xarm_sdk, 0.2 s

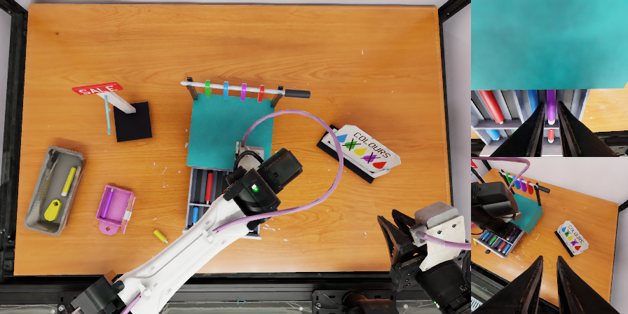R 235 -262 282, 65 25 -72, 35 -94 0, 18. L 275 -36 68, 0 1 -100, -8 -100 -1, 16. Camera 298 -3 755, 8 -2 -100, 0 -100 2
right.set_servo_cartesian([235.0, -261.8, 281.5, -179.8, -44.1, 20.5])
right.set_gripper_position(173)
left.set_servo_cartesian([274.7, -35.5, 68.3, -179.7, 0.3, -4.8])
left.set_gripper_position(158)

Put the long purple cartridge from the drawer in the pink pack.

right.set_servo_cartesian([235.0, -261.6, 281.7, -179.8, -44.2, 20.5])
right.set_gripper_position(169)
left.set_servo_cartesian([275.7, -36.4, 63.3, -179.7, 0.3, -5.3])
left.set_gripper_position(68)
